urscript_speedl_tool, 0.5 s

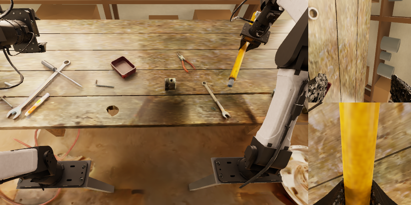R 399 453 570, -1 99 17, 89 8 -45, 25. L -365 310 462, -8 54 84, -3 -84 54, 69. Camera 561, 1 85 53, 100 -1 0

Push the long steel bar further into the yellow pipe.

speedl(in_tool([0.018, 0.019, 0.072, -0.06, -0.01, -0.08]), a=5) # right
rq_move(255) # right
speedl(in_tool([0.000, 0.000, 0.000, 0.00, 0.00, 0.00]), a=5) # left
rq_move(65) # left
